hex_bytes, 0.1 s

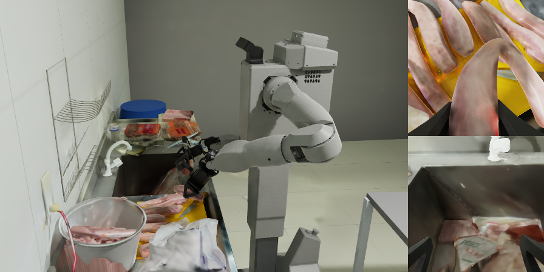R -150 854 1959, -91 39 -14, -14 2 99, 89. L -67 774 1435, -52 82 25, 37 -5 93, 43. Base. Camera 950, 0 34 94, 100 0 0

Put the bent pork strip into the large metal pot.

80080080080080080002D8EA7037A280B8277D1A0E800800800
